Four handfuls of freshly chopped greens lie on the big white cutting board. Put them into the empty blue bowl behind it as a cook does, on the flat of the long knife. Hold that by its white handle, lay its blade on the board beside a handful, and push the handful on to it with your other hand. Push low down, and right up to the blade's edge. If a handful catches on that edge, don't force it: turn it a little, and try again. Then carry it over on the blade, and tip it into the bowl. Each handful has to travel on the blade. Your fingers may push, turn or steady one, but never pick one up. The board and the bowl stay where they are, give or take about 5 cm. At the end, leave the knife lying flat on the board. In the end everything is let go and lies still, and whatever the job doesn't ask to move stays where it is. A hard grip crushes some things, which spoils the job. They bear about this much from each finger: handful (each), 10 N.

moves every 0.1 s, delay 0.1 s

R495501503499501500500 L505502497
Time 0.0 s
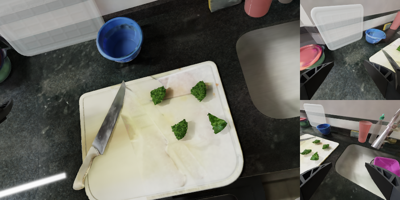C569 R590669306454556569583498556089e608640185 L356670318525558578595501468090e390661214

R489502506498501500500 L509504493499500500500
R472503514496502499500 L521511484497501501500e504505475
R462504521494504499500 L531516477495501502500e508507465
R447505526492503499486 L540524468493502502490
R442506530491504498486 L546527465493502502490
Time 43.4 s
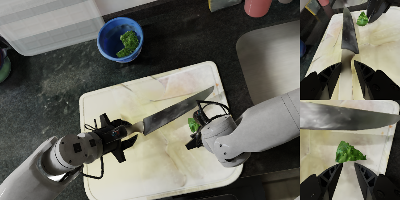C569 R510715294484594530587500549031e589620294 L455703296544580540540523411038e381628207

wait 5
L500504502
L499509504
L500516504
L500521502
R499500504500500500485 L501521500
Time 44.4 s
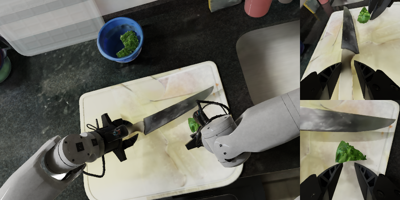C569 R510715294484594530587500549031e589620294 L455708297544580541540523411038e381631209

R498501507500500500485 L501519499
R495500511500500500491 L501512499
R493500514 L501508499
R491500516 L500503500
R491500515
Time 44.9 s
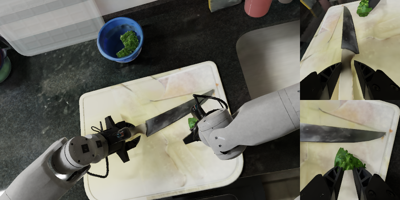C569 R508715299484594529588500548017e588620294 L455714297544580540540523411038e381634210

R492499513 L500501499499501501490
R493499512
R493500512
R493500511
R493499512 L499500501497500499490
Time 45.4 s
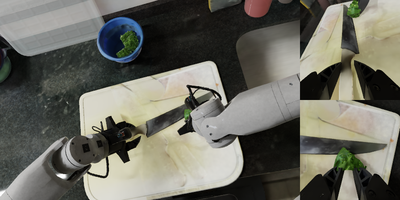C569 R504715305484594530588500548017e585619296 L455715297544581539539522411038e381635211

R493498513 L499501501494500497490
R494498511 L500500502495499497490
R495498508 L500500502496500498490
R497499504
hold
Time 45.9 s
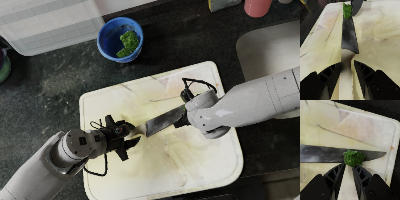C569 R502715310484594529588500548017e583619297 L455715297547582533540514409038e382636212

hold
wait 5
L500499500498500499490
L499498501496500498490
R502499497 L497494505494499496490
R504499493 L495491508491499495490
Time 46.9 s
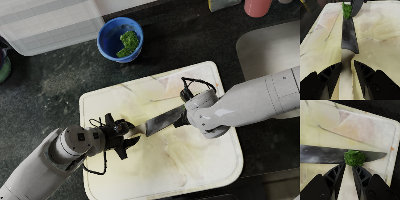C569 R501714310484594530587500549017e583619297 L455714297549582529540509409038e382637214

R509496485 L488486515493498496490
R512494480 L483482521496497497490
R512482480 L475479525498496499490
R510471481500499500500 L472476528500496499490
R507466487501492501500 L470475530501496499490
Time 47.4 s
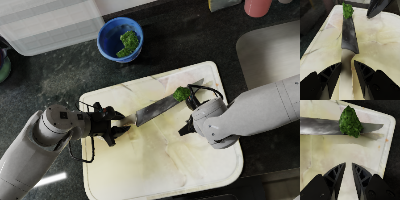C569 R506709302484594529587500549017e588617294 L447707305552582524544498410038e382639218

R507469490500486501500 L470475529501496500490
R507473493500484501500 L470475529501495500490
R507474494500483501500 L471475530502495499490
R506478495501485501500 L470478530502495499490
R504482497501489501500 L470480530501496500490
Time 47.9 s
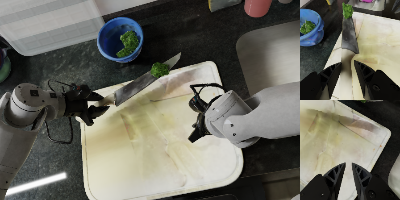C569 R509695298476594524571500570017e599611285 L431696319551581529551499414038e383639223

R503489497500493500500 L470483531501496500490
R502492499500495500500 L470486532501495499490
R500496499 L469492532501495500490
L469495533501495500490
L472496531501496500490
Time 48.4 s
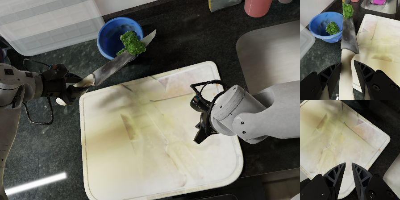C569 R510691297474594521563500577017e603610281 L415690334547581534558501418038e385640233

L474497529501496500490
L480498524500497500490
L484498519500497499490
L490498513
L493499508
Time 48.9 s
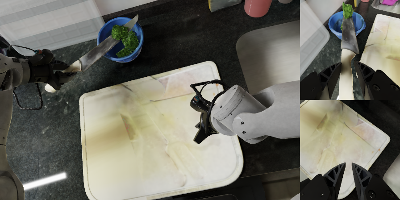C569 R510691297474594521563500577017e603610281 L404689346545581538562502422038e389640244

L498500503
hold
hold
hold
L498499500501500502490
L495499501503500503490
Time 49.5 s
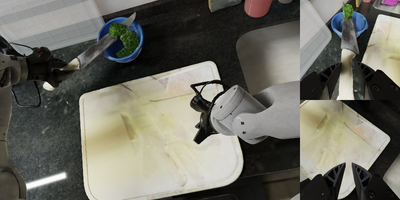C569 R510691297474594521563500577017e603610281 L402689348545581538563502422038e389640246

L488498503507499506490
L483498504510499509490
L483497504512500511490
L483498503513500512490
L488499500514499512490
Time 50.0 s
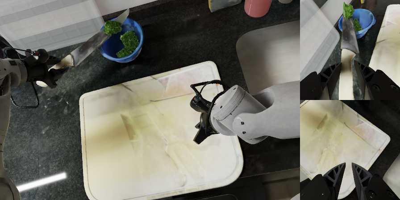C569 R510691297474594521563500577017e603610281 L396687351533579552561525425038e387640239

L493500498514499512490
L498501496512500512490
L499501496512500511490
L499501496508500508490
L499503496504500505490
